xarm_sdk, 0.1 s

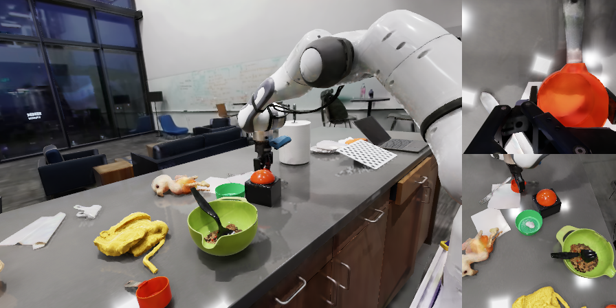R 682 -247 27, 0 0 -100, -25 97 0, 71. Camera 27 487 397, 74 -62 -25, -66 -75 -8
arm.set_servo_cartesian([681.8, -247.4, 26.8, 179.8, 0.1, -165.4])
arm.set_gripper_position(682)

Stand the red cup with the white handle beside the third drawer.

arm.set_servo_cartesian([630.1, -253.4, 53.5, 179.8, -0.1, -165.5])
arm.set_gripper_position(297)
